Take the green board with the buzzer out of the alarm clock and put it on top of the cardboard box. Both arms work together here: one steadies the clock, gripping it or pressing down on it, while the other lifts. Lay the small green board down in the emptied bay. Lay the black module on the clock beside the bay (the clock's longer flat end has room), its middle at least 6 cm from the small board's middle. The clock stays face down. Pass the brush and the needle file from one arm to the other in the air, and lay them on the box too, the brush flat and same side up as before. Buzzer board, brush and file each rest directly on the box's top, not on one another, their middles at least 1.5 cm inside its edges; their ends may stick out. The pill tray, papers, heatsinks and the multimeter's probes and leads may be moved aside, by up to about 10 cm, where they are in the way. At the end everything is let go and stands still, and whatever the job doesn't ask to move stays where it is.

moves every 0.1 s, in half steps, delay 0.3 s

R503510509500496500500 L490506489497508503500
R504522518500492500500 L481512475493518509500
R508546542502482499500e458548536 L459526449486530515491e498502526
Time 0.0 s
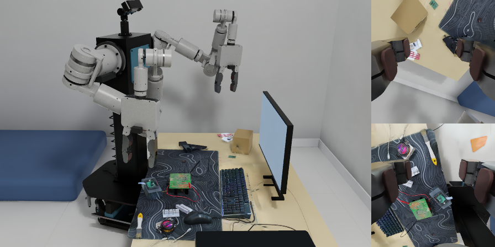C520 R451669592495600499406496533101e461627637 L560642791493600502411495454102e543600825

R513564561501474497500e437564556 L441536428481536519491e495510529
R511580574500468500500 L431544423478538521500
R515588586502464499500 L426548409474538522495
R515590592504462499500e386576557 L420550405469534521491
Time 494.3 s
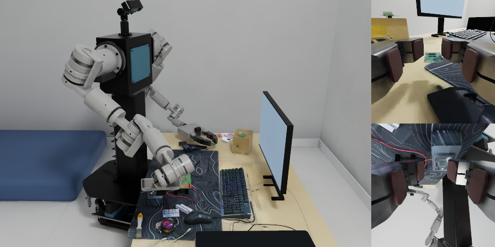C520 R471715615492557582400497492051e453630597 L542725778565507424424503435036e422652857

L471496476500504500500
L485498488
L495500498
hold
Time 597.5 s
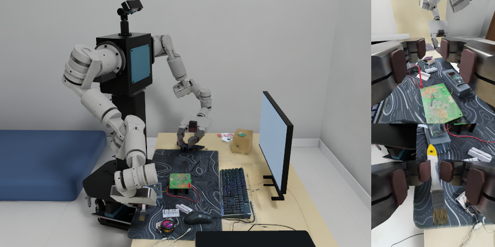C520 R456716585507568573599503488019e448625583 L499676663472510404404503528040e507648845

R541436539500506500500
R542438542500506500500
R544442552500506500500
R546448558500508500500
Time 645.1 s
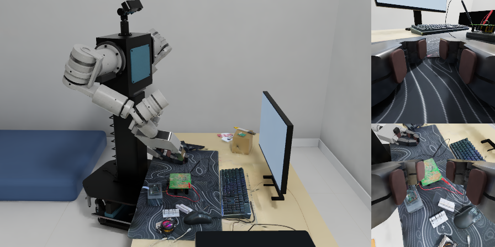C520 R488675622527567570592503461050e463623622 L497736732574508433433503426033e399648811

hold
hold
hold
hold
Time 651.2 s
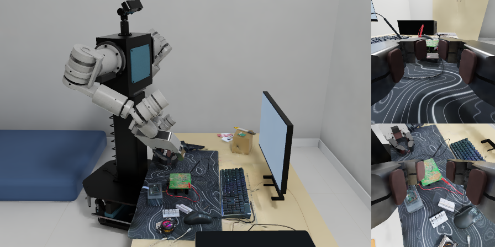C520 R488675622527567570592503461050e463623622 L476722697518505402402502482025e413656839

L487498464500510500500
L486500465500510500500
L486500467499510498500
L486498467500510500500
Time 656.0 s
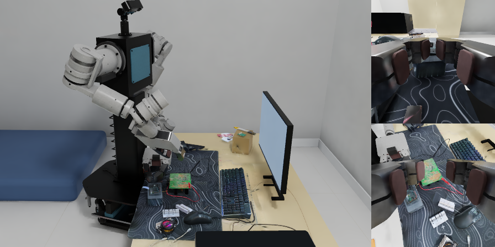C520 R488675622527567570592503461050e463623622 L458723653498511401400502502025e429665823

hold
hold
hold
hold
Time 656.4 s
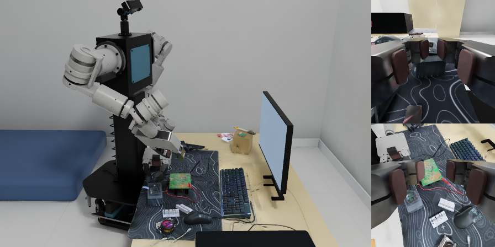C520 R488675622527567570592503461050e463623622 L458723653498511401400502502026e430665823

hold
hold
hold
hold
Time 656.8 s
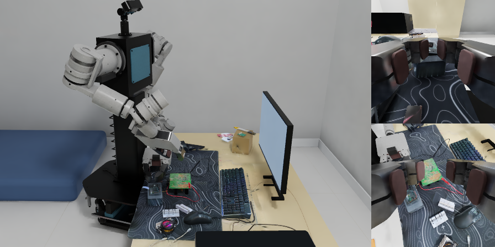C520 R488675622527567570592503461050e463623622 L458723653498511401400502502026e430665823

hold
hold
hold
hold
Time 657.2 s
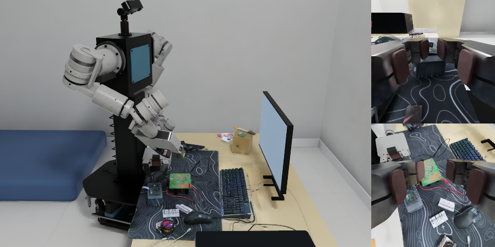C520 R488675622527567570592503461050e463623622 L458723653498511401400502502025e430665823

hold
hold
hold
hold
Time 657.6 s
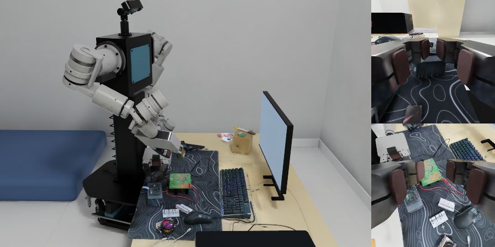C520 R488675622527567570592503461050e463623622 L458723653498511401400502502024e430665823

hold
hold
hold
hold
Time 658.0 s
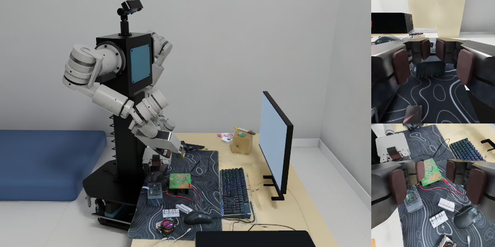C520 R488675622527567570592503461050e463623622 L458723653498511401400502502025e430665823

hold
hold
hold
hold
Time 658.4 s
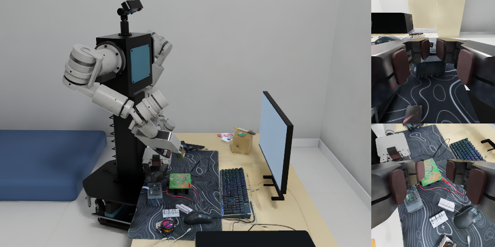C520 R488675622527567570592503461050e463623622 L458723653498511401400502502025e430665823

hold
hold
hold
hold
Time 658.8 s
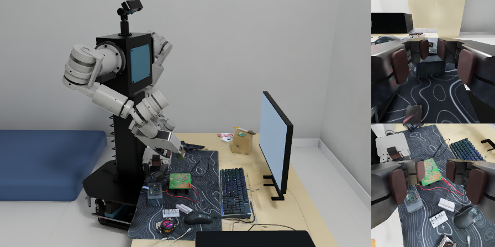C520 R488675622527567570592503461050e463623622 L458723653498511401400502502026e430665823

hold
hold
hold
hold
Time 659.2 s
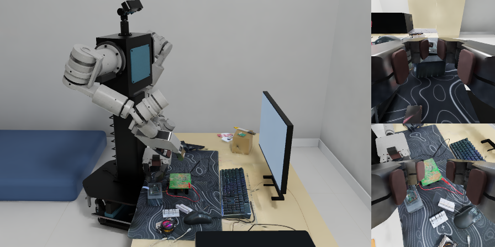C520 R488675622527567570592503461050e463623622 L458723653498511401400502502025e430665823

hold
hold
hold
hold
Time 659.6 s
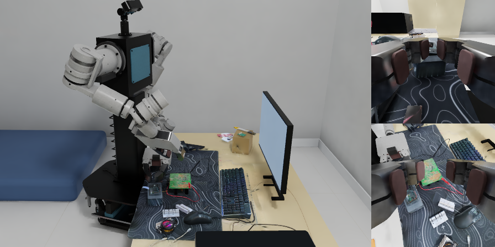C520 R488675622527567570592503461050e463623622 L458723653498511401400502502024e430665823

hold
hold
hold
hold
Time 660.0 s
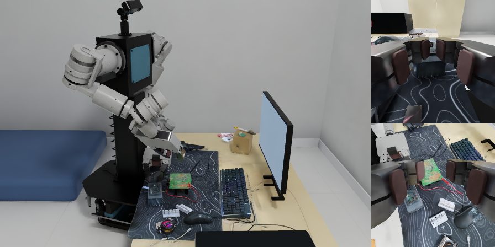C520 R488675622527567570592503461050e463623622 L458723653498511401400502502024e430665823

hold
hold
hold
hold
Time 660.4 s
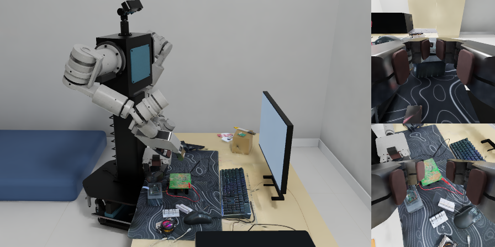C520 R488675622527567570592503461050e463623622 L458723653498511401400502502025e430665823

hold
hold
hold
hold
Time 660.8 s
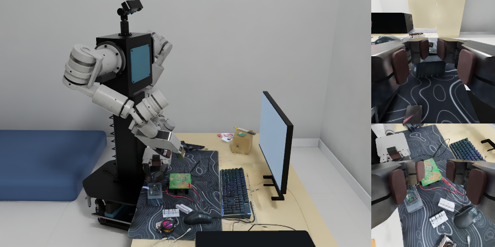C520 R488675622527567570592503461050e463623622 L458723653498511401400502502026e430665823

hold
hold
hold
hold
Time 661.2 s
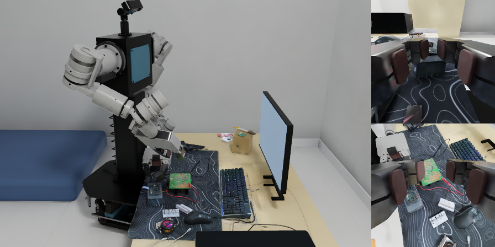C520 R488675622527567570592503461050e463623622 L458723653498511401400502502026e430665823

hold
hold
hold
hold
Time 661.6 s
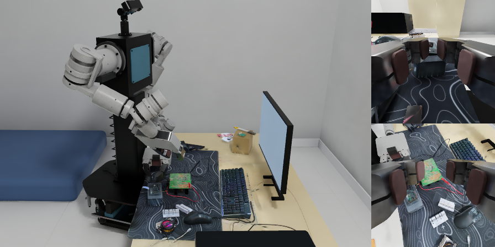C520 R488675622527567570592503461050e463623622 L458723653498511401400502502025e430665823

hold
hold
hold
hold
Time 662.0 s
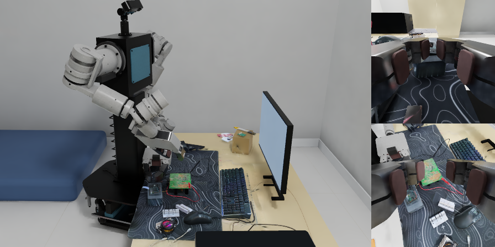C520 R488675622527567570592503461050e463623622 L458723653498511401400502502024e430665823

hold
hold
hold
hold
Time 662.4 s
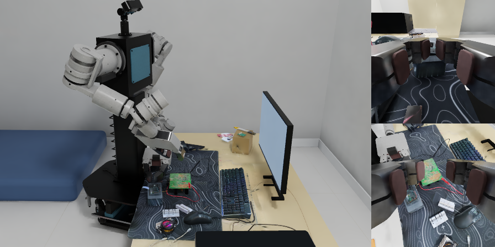C520 R488675622527567570592503461050e463623622 L458723653498511401400502502025e430665823

hold
hold
hold
hold
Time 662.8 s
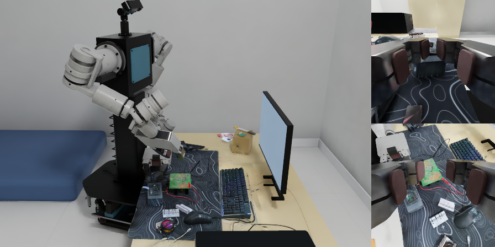C520 R488675622527567570592503461050e463623622 L458723653498511401400502502025e430665823

hold
hold
hold
hold
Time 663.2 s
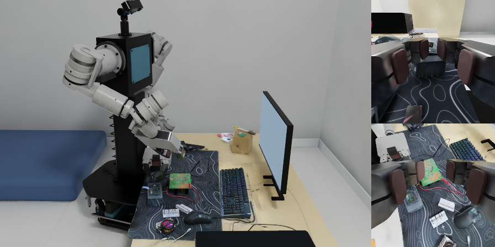C520 R488675622527567570592503461050e463623622 L458723653498511401400502502026e430665823

hold
hold
hold
hold
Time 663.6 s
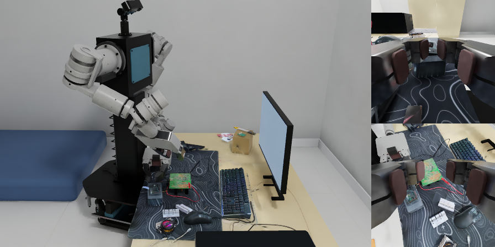C520 R488675622527567570592503461050e463623622 L458723653498511401400502502025e430665823

hold
hold
hold
L502500512505500502500
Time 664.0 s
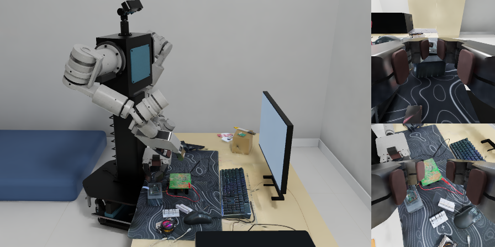C520 R488675622527567570592503461050e463623622 L458723653498511401400502502024e430665823

L505500526510500505500
L504500543515500505500
L506502553517500507500
L505500556519502506495
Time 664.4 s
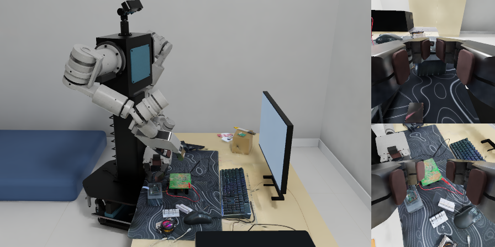C520 R488675622527567570592503461050e463623622 L459723655498514401400500502024e431665827

L505500556519502506500
L506508547514500504500
L507518538510498505500
L504526528507498502500
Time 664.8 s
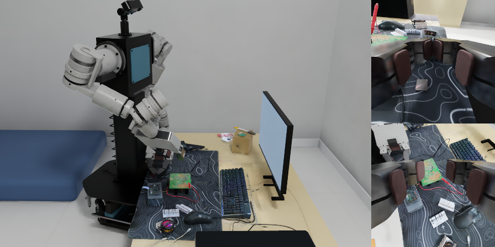C520 R488675622527567570592503461050e463623622 L461724665497527404400494502020e433664840

L503532520
L499532515e540506524
L499534515e547506524
L497524510
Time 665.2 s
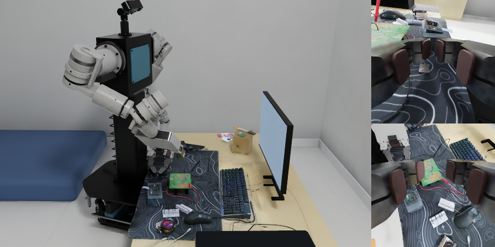C520 R488675622527567570592503461050e463623622 L462728672497533406400492501021e427662843

L501514504
L500510500
L500510500
L500510500
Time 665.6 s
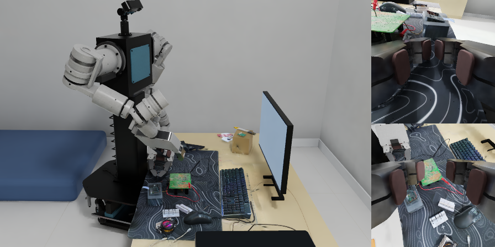C520 R488675622527567570592503461050e463623622 L462734675497534406400492500021e434662846

L500508500
L500506500
Le512502504
hold
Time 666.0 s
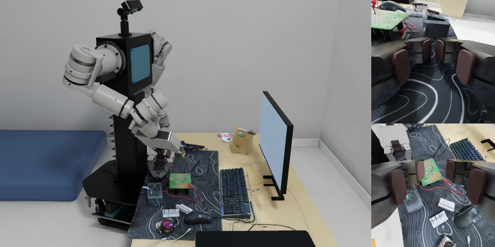C520 R488675622527567570592503461050e463623622 L462735674497533406400492500021e436663846

hold
hold
hold
L497502499501502502500
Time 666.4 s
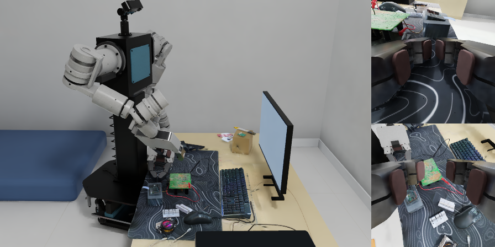C520 R488675622527567570592503461050e463623622 L462735674497533406400492500021e438663847

L495502498501504502500
L491502493
L487502488500504500500
L484502484e511506488
L487502486501504502500
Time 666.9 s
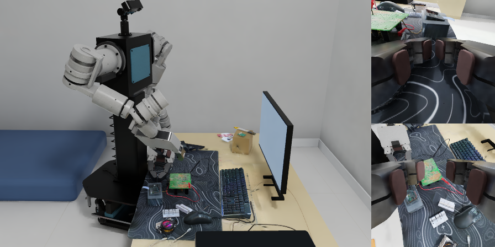C520 R488675622527567570592503461050e463623622 L461735673496533406400492502021e439664846

L485502486
L487500486500504500500
L486500484
L487502486500504500500
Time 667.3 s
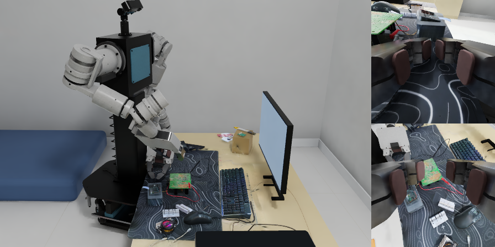C520 R488675622527567570592503461050e463623622 L459735670493533406400492505021e440665844

L485502486
L487502486501504502500
L486500484
L486500484501504502500
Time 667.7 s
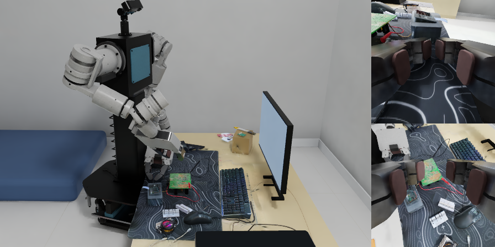C520 R488675622527567570592503461050e463623622 L456735667491533406401493507021e440665841

L487502488
L490502491500502500500
L494494494
L497486499
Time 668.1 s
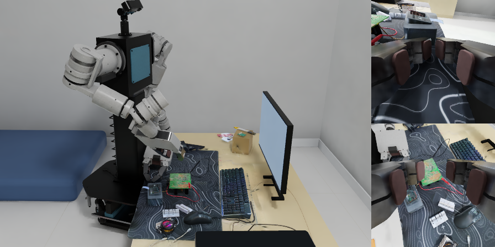C520 R488675622527567570592503461050e463623622 L453735664488533406401492510021e441666838

L501484504496500499500
L505484509490500497500
L513484519480500492516e543498525
L516490528475500490516e490498497
